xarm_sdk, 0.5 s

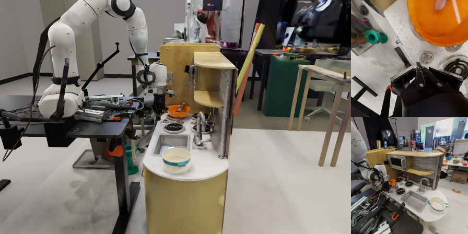R 436 225 26, -3 -1 -100, 88 -48 -2, 0. Camera 664 -1162 564, -8 93 -35, 100 9 0
arm.set_servo_cartesian([436.0, 224.6, 25.8, -178.6, 1.4, 61.6])
arm.set_gripper_position(3)

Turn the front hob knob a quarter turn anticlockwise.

arm.set_servo_cartesian([448.9, 217.5, 25.8, -179.8, 0.2, 61.2])
arm.set_gripper_position(0)
